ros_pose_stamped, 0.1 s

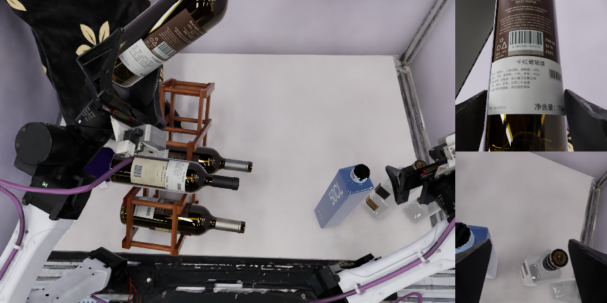R 187 -341 346, 92 28 -27, 33 -93 16, 84. L 264 146 561, 59 -67 45, 12 -48 -87, 74. Camera -120 -7 981, 45 3 -89, 2 -100 -2
right_pose: {position: {x: 0.1867, y: -0.3415, z: 0.3464}, orientation: {x: -0.777, y: -0.182, z: -0.602, w: 0.036}}
right_gripper: {position: 0.0843}
left_pose: {position: {x: 0.2642, y: 0.1463, z: 0.5607}, orientation: {x: -0.238, y: 0.468, z: -0.825, w: 0.208}}
left_gripper: {position: 0.0740}

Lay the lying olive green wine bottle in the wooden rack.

right_pose: {position: {x: 0.1956, y: -0.3210, z: 0.3737}, orientation: {x: -0.757, y: -0.237, z: -0.607, w: 0.052}}
right_gripper: {position: 0.0844}
left_pose: {position: {x: 0.2694, y: 0.1223, z: 0.5373}, orientation: {x: -0.238, y: 0.539, z: -0.789, w: 0.174}}
left_gripper: {position: 0.0331}
